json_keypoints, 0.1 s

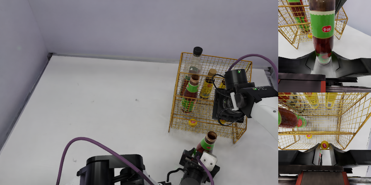R 343 -247 135, 53 -6 -85, -9 -100 1, 33. L 235 -185 50, 91 -41 -1, -41 -91 -1, 53. Camera -107 -1 777, 64 7 -77, 10 -100 0
{"right": {"points": [279.3, -239.8, 235.9, 345.4, -220.7, 134.1, 340.5, -273.4, 134.9]}, "left": {"points": [125.3, -135.9, 50.4, 219.8, -218.4, 49.4, 249.8, -151.4, 50.3]}}

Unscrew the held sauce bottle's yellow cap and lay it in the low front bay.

{"right": {"points": [289.2, -239.8, 212.4, 357.4, -236.2, 113.2, 355.6, -256.1, 113.2]}, "left": {"points": [125.5, -136.0, 50.5, 228.2, -200.2, 49.7, 241.7, -170.1, 50.1]}}
